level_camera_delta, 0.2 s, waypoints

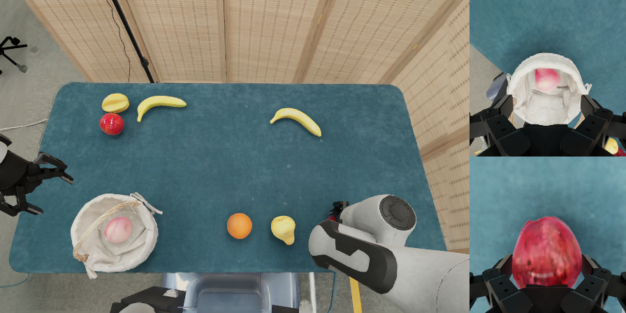R 321 812 75, 0 100 0, -6 0 -100, 84. L -430 607 134, 27 94 -21, 60 0 80, 85. Camera 851, 1 93 36, 100 -1 0

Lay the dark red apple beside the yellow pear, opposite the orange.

R500481500500500500501 L500500500500500500501
